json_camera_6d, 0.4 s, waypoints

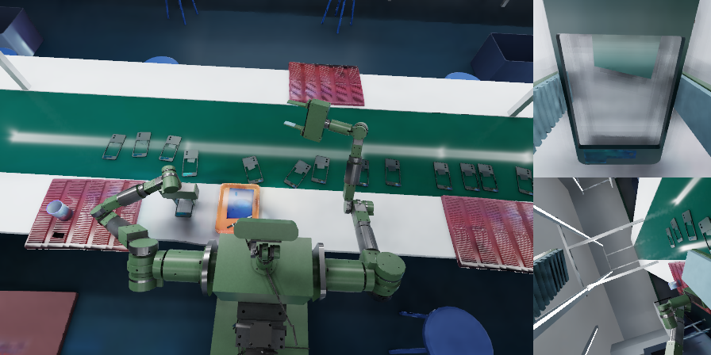R 90 -258 1148, -92 -32 24, -10 76 64, 86. L -380 115 1343, -2 50 87, 100 4 0, 74. Camera 1247, 2 -50 -87
{"right": {"position": [0.090, -0.258, 1.148], "rotation": [0.387, -0.564, 0.729, -0.096, 0.762, 0.640], "gripper": 0.086}, "left": {"position": [-0.380, 0.115, 1.343], "rotation": [0.031, -0.867, 0.498, 0.999, 0.037, 0.001], "gripper": 0.074}}

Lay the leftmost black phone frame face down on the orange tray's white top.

{"right": {"position": [0.088, -0.257, 1.150], "rotation": [0.390, -0.562, 0.730, -0.088, 0.766, 0.637], "gripper": 0.085}, "left": {"position": [-0.380, 0.116, 1.345], "rotation": [0.036, -0.866, 0.499, 0.999, 0.039, -0.003], "gripper": 0.086}}
